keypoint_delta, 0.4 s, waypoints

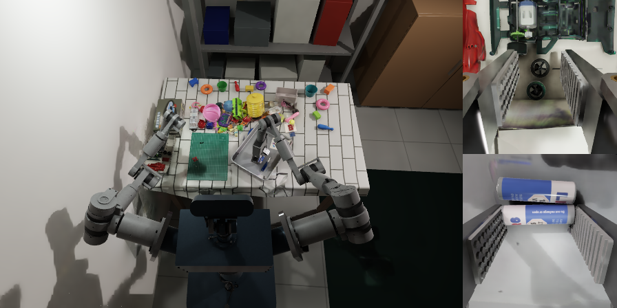R 118 1306 671, 0 100 -1, -48 0 -88, 49. L -405 1243 715, -33 94 3, 9 -1 100, 31. Camera 1321, -2 88 47, 100 2 0

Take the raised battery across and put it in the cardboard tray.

R500478500497501494503501504 L500500500500500504500500495
